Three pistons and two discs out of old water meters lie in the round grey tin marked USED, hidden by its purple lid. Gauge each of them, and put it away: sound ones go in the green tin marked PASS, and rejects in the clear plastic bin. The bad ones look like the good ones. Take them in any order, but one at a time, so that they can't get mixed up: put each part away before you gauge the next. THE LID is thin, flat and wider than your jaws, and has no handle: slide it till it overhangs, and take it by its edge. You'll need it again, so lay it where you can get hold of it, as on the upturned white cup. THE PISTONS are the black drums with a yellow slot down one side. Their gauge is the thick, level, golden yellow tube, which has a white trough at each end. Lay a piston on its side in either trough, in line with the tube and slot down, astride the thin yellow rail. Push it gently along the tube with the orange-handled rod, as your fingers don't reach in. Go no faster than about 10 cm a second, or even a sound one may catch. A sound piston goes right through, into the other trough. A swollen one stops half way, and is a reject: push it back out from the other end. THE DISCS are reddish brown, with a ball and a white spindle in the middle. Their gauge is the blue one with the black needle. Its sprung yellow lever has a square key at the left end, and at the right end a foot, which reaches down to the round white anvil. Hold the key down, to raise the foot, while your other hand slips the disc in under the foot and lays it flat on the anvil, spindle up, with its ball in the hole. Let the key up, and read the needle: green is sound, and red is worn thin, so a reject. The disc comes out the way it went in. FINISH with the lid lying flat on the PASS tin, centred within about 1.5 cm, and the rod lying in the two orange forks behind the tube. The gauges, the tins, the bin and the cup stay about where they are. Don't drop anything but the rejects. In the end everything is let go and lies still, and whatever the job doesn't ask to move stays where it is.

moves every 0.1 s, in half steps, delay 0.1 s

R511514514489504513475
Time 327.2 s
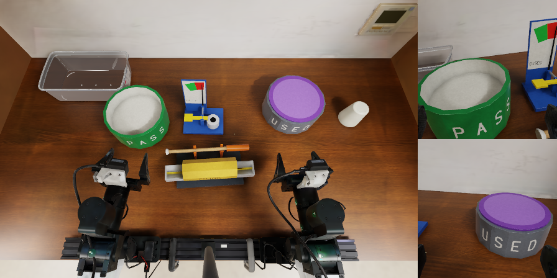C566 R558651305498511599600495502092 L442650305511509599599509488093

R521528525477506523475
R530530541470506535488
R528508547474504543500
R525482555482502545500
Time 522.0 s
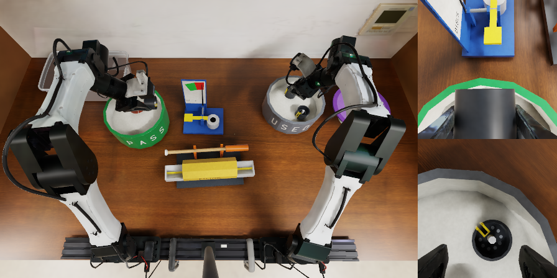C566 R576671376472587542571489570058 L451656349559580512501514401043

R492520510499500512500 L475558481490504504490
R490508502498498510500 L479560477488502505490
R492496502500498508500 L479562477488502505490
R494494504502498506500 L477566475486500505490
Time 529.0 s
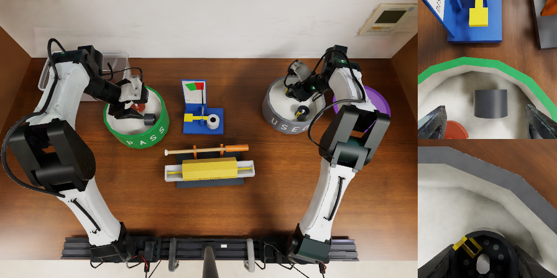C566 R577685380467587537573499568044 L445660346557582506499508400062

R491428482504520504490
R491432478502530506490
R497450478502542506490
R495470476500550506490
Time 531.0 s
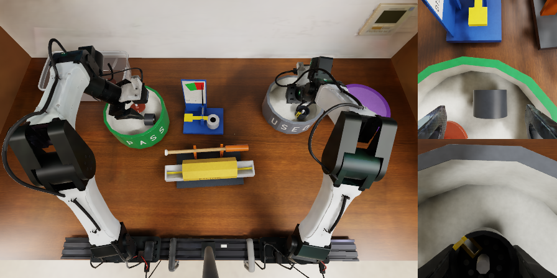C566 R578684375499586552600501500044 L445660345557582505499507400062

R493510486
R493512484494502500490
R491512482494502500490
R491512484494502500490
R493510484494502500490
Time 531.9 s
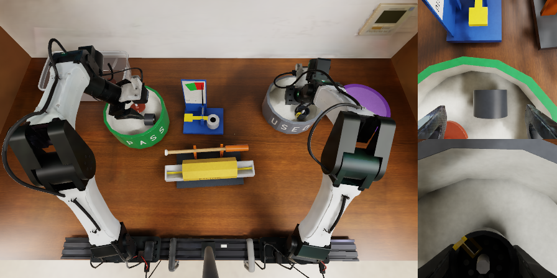C566 R577686375500586550600501499044 L445660346557582505499507400062

R500498494
R498498494
R498498494
R500498496
hold
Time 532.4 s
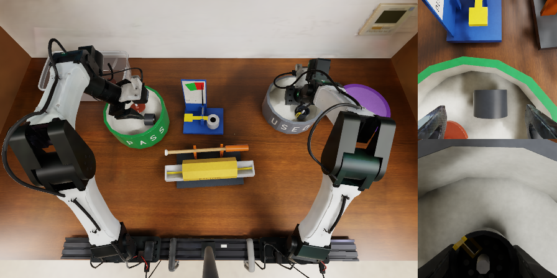C566 R577686374500586550600501499044 L445660346557582505499507400062

hold
hold
hold
hold
hold
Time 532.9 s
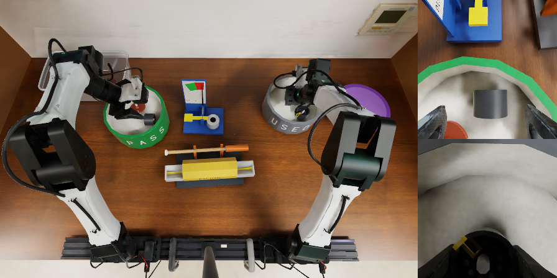C566 R577686374500587550600501499044 L445660346557582505499507400062

R500498500500500500519
R500498500500498500519
R500492502502498498514
R500482508506500498500
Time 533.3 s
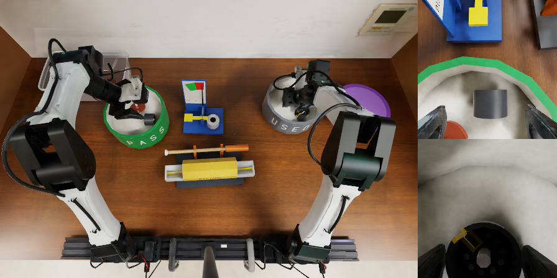C566 R577687372500588548600501499061 L445660346557582505499507400062

R502466500508494496500
R504452494510490492500
R506440500514478489500
R508438508515466487500
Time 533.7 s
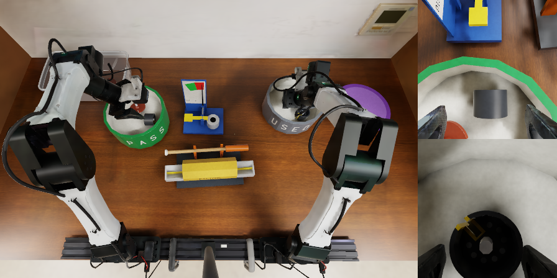C566 R577686371499588547600501499062 L445660346557582505499507400062

R509448512513456487500
R506456510512448489500
R511454516512444491500
R511442528518440491500
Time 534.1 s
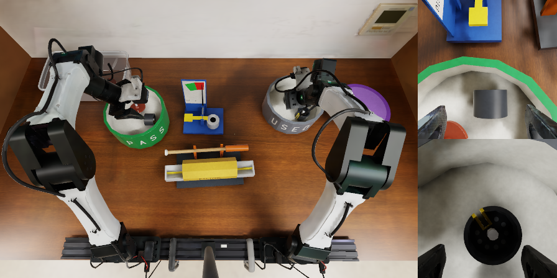C566 R576681369494588548598496519062 L445660346557582505499507400062

R510436538522438491500
R506444536520438491500
R505456532518438493500
R505466532518438493500
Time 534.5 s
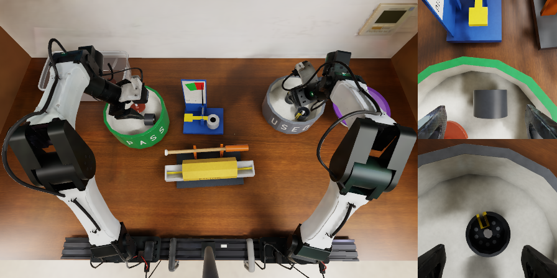C566 R577673370483586549589492545062 L445660346557582505499507400062

R505488522510446500500
R501500512502454506500
R501510516502468506500
R503512522506478506500
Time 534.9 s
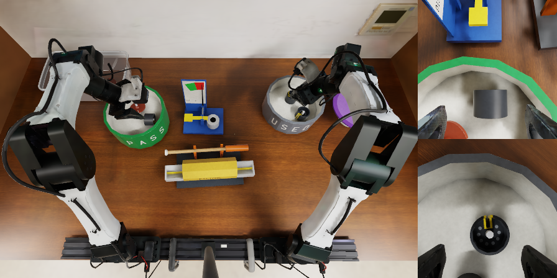C566 R577671370472586543577493564062 L445660346557582505499507400062

R503516522506486504500
R505518520504492504500
R507520520502494504500
R509516520504496504500
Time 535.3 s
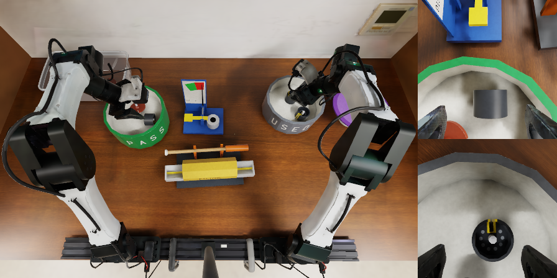C566 R576673370469586541573494568062 L445660346557582505499507400062

R509510518504496504500
R509506518506496504500
R509506518506496504500
R509506518506496502500
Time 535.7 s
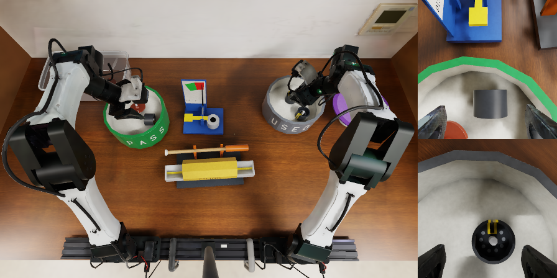C566 R576674370468586540573495568062 L445660346557582505499507400062

R509506518504496502500
R509504516
R507500512
R502498506
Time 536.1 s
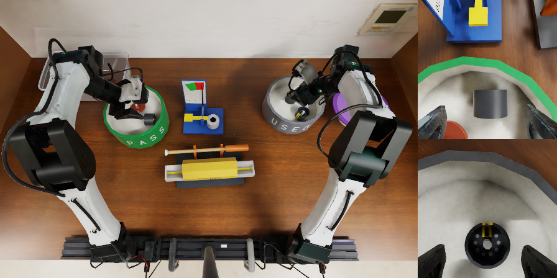C566 R577675372467585541572495569062 L445660346557582505499507400062

R500498504
hold
hold
hold
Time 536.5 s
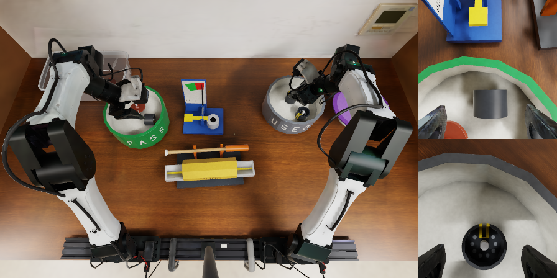C566 R577674373467585541571494570062 L445660346557582505499507400062

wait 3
R500514500
R500528502496500502500
R498538502494500502500
R498542500492500502500
R498524500
R498514504498500502500
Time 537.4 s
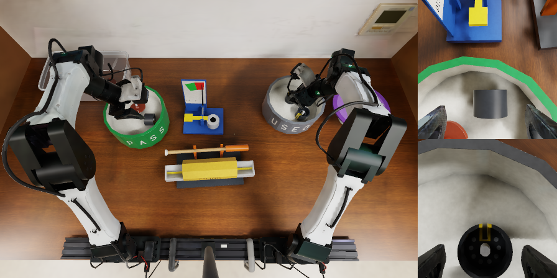C566 R577680373466586538571498570062 L445660346557582505499507400062

R498510506
R498514504498498502500
R498514502
R498514502
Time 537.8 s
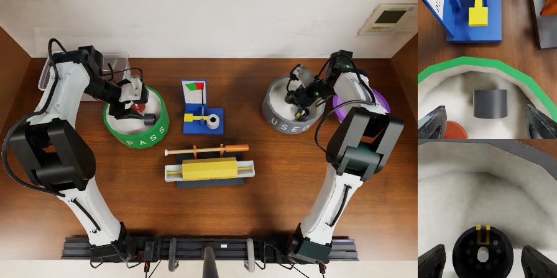C566 R577682373465586538571498570062 L445660346557582505499507400062

R496514500
R496514500498500502500
R496512500
R496508500
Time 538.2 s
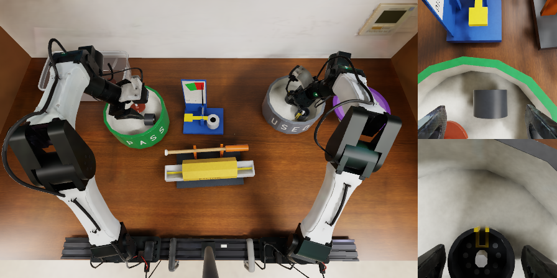C566 R577685373465586537571499570062 L445660346557582505499507400062

hold
hold
hold
R498500502500500500471
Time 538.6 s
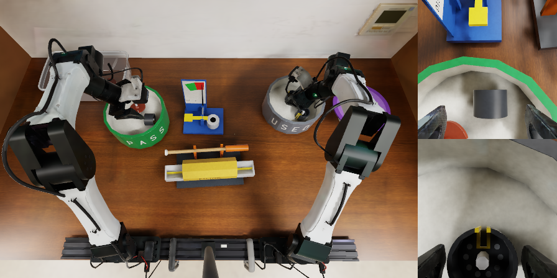C566 R577685373464586536571500570062 L445660346557582505499507400062

R500500500500500500471
R500500500500500500485
R498500500500500500490
R500496500500500500490
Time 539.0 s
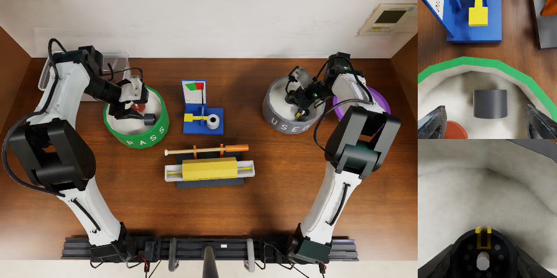C566 R577685373464586536571500570044 L445660346557582505499507400062

R500490500502500498490
R500472500506500498490
R500452500508500498490
R500436500508506500490
R500418500510512502490
R491410486500520506490
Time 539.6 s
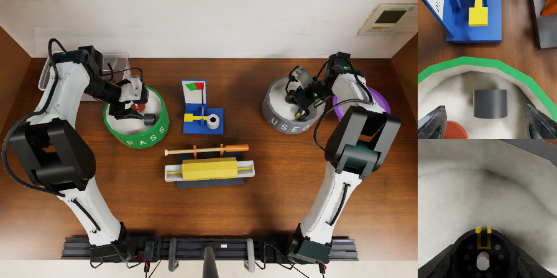C566 R577684374464586537572500570044 L445660346557582505499507400062

R481410471488528511490
R474422457479534513490
R468432455475538515490
R464436456473538513490
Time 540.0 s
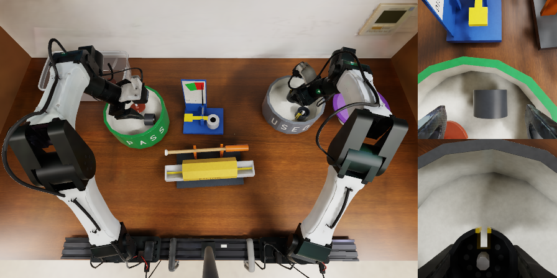C566 R575677369463587533579511560044 L445660346557582505499507400062

R464438454471540513490
R466440454471540513490
R468440453472540511490
R466440454472540511490
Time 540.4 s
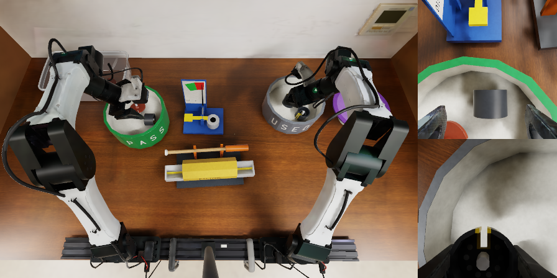C566 R569674362460589523587528541044 L445660346557582505499507400062

R464442450472540511490
R461448446471538513490
R459456440467538516490
R455464436465538518490
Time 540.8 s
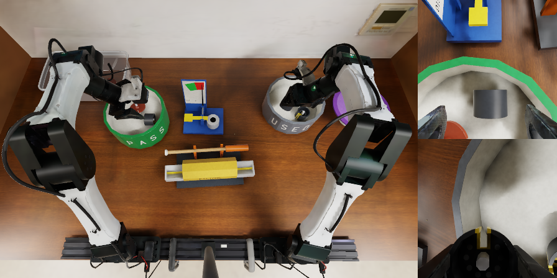C566 R565669355458589516590539519044 L445660346557582505499507400062

R453468434465538518490
R453470432465538518490
R453468432465538518490
R453468432465538518490
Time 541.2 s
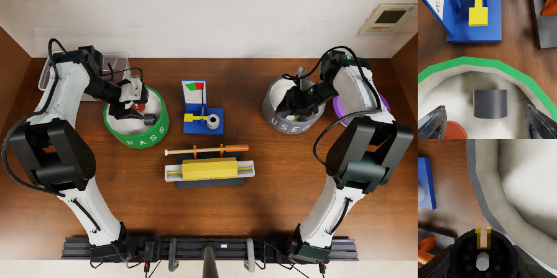C566 R560668348453588508588547497044 L445660346557582505499507400062

R451470432465538518490
R451472432465538518490
R451474432463538518490
R451476432463538518490
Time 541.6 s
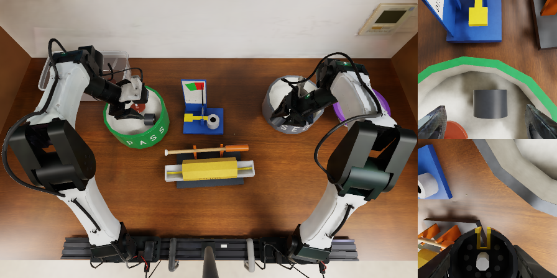C566 R554667340446584501581552472044 L445660346557582505499507400062

R451478430463540518490
R451480432463540518490
R451480434463538518490
R453484438463538518490
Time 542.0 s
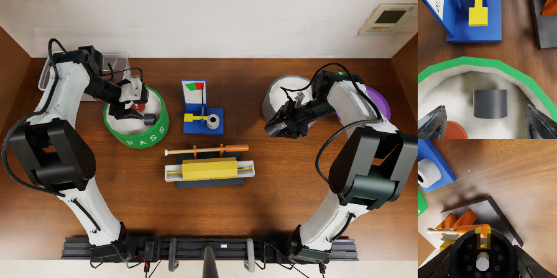C566 R547667329437578495566550444044 L445660346557582505499507400062

R453486436463538518490
R453486438463538518490
R453486438463540518490
R453488438463540520490
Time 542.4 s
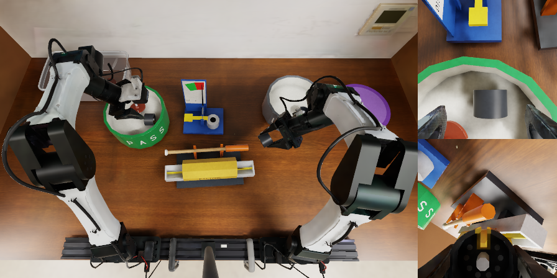C566 R541668321430571493550542424044 L445660346557582505499507400062

R453488436459540520490
R453490436459538520490
R453490436457538518490
R455492436457540518490
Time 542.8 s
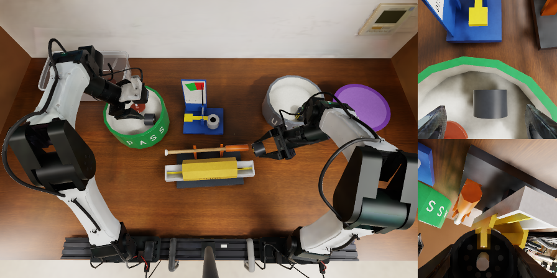C566 R535669313422563495530530410044 L445660346557582505499507400062

R457492440459538518490
R468490449465528516490
R470494459473520515490
R472500467483516513490
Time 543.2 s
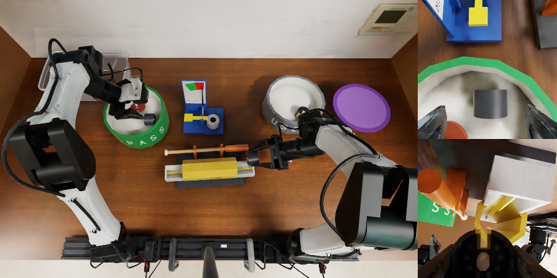C566 R530669307417556499512516402044 L445660346557582505499507400062

R472502465487512513490
R479502469486508509490
R485506475484504507490
R489510478486502505490
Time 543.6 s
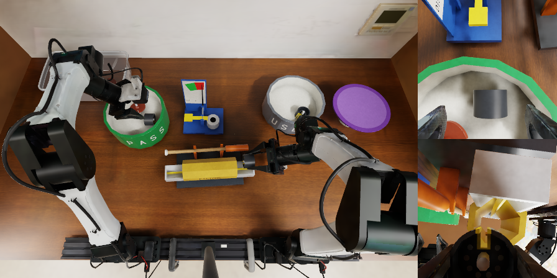C566 R527671305414552501506512401044 L445660346557582505499507400062

R491516478486500503490
R493522478482500503490
R493520478484500503490
R493512480488500501490
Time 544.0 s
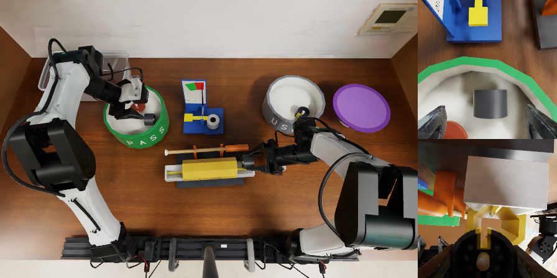C566 R527672305414551499505507400044 L445660346557582505499507400062

R493504480492500500490
R493504482494498500490
R493504482
R495504482
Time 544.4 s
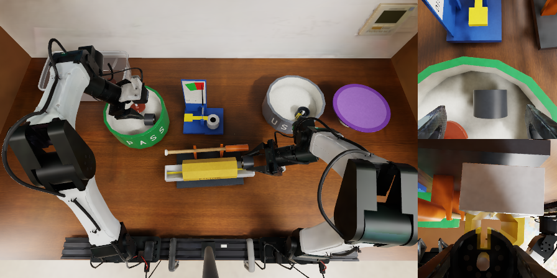C566 R527673304414550499505505400044 L445660346557582505499507400062

R495504484
R497502488
R498500492
R500498496
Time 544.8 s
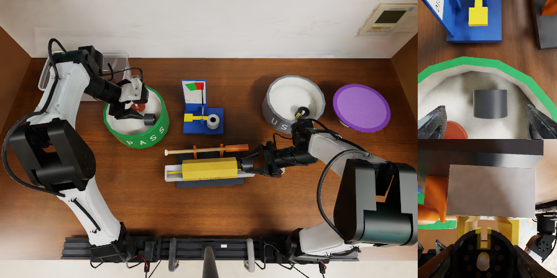C566 R526674303414550497505504400044 L445660346557582505499507400062

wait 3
R500502498498500500490
R500506498496500500490
R500508498
R500512496494502500490
R500512496494502500490
R500510498494500500490
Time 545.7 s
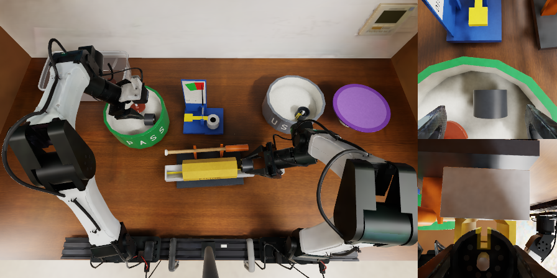C566 R526674302414550496505502400044 L445660345557582505499507400062

R502506500
R502508504
R502508504
R500508504
R500504504
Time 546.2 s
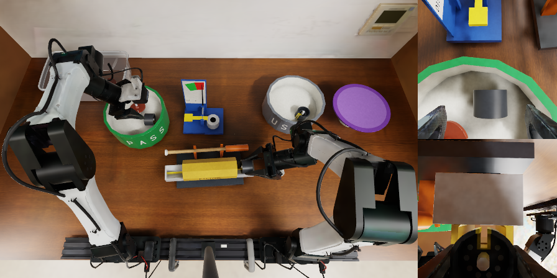C566 R526675301414550496505501400044 L445660345557582505499507400062

R502500506
R502498506
R500498506
R500498506
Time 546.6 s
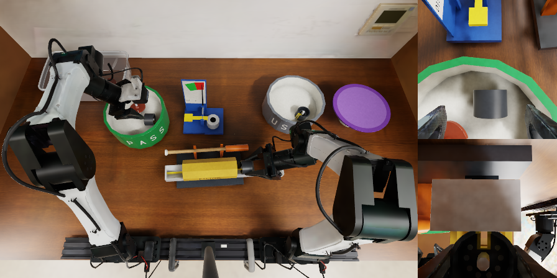C566 R526676301413550495505499400044 L445660345557582505499507400062

R502498506
hold
hold
hold
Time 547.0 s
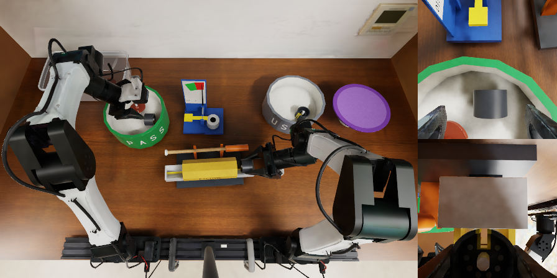C566 R526675302413550496505500400044 L445660345557582505499507400062

hold
R500506498498502500490
R500510500494502500490
R500512500492502500490
R500514500494500500490
R502512502494500500490
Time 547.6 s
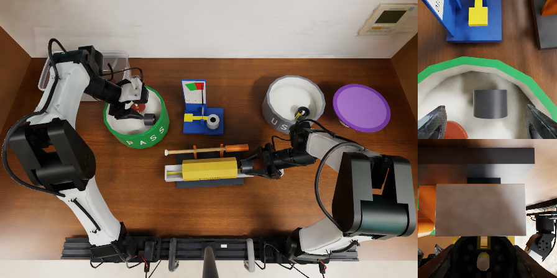C566 R526676302413549494505498400044 L445660345557582505499507400062

R502510500
R502506500
hold
hold
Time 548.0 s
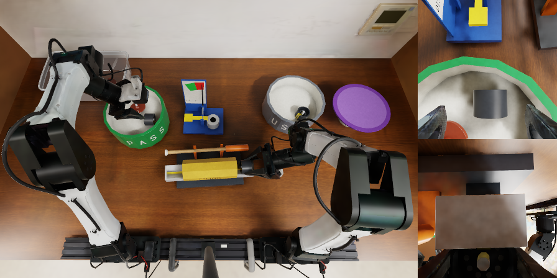C566 R526678302413549493506496400044 L445660345557582505499507400062

hold
R500502500498502500519
R500502500500500500519
R500498500500502500513
R502494498502502500500
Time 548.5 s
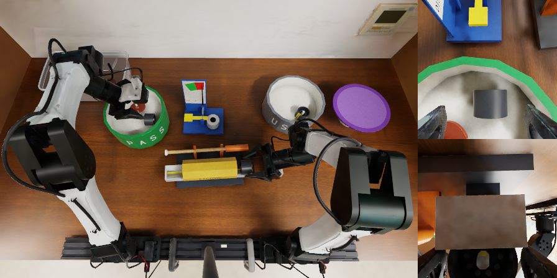C566 R526678302413549493506496400061 L445660345557582505499507400062

R510472508510508498500
R519450515516514497500
R519418525519516487500
R513402529515514479500
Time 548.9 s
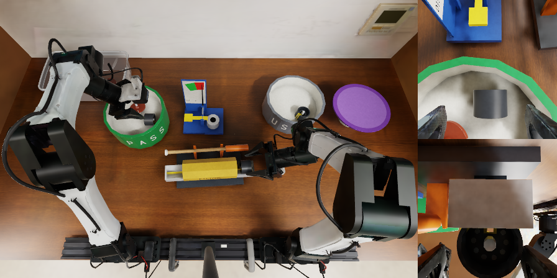C566 R527674304414550498503501400061 L445660345557582505499507400062

R506394534508510468500
R504394536506508458500
R498412534500506456476
R498428536500508458476
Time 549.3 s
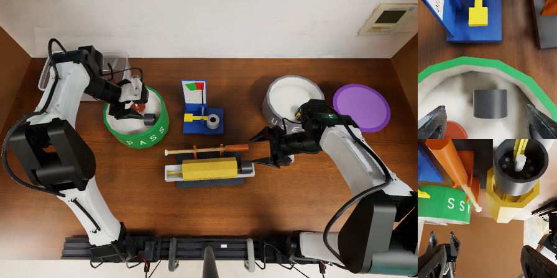C566 R528658309420560504500507400061 L445660345557582505499507400062

R496458538496508460488
R494480540494508460500
R492524542492508460500
R494556540494508458500
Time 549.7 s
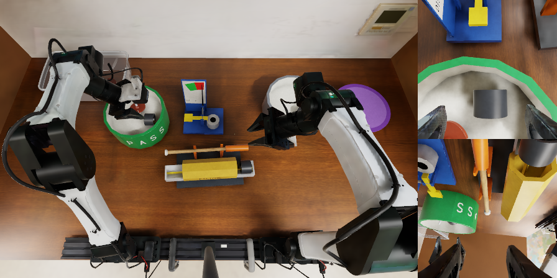C566 R526647315432574505502508400038 L445660345557582505499507400062

R498578532496508458500
R499582530500508460500
R505586518502508460500
R510596502498508458500
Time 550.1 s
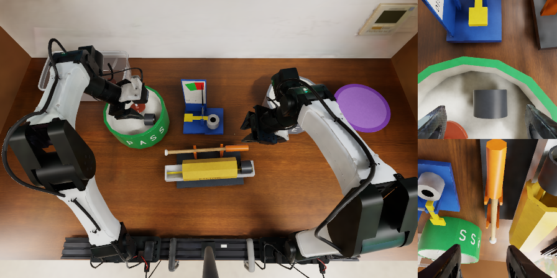C566 R523658322448585505503507400038 L445660345557582505499507400062

R518598489498508458500
R522588489498506462500
R524566489498506468500
R518556491495504476500
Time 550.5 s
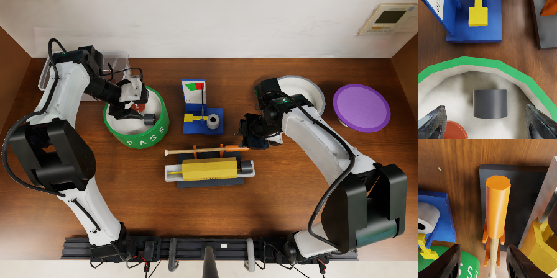C566 R522669322461592506504508400038 L445660345557582505499507400062

R512550489493504480500
R508548490491502484500
R505540488493502488500
R504534490494502490500
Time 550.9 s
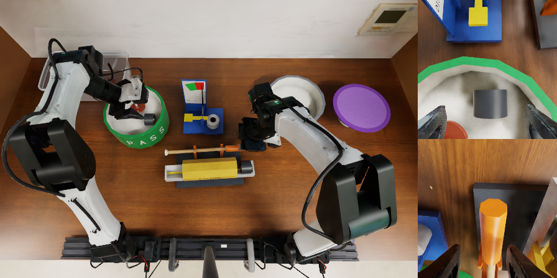C566 R523676321469595503505504400038 L445660345557582505499507400062

R502532490494502490500
R502532490494502492500
R500530492494502492500
R500526494494502492500
